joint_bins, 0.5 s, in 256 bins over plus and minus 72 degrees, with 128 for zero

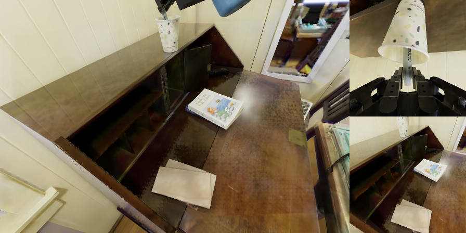R joints -191 -70 87 -162 -105 181, 771 -81 390, 73 -41 -55, 40 91 -14, 15. Camera 423 419 444, 42 -59 -69, -85 -52 -7

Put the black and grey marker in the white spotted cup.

128 128 128 128 128 128 0
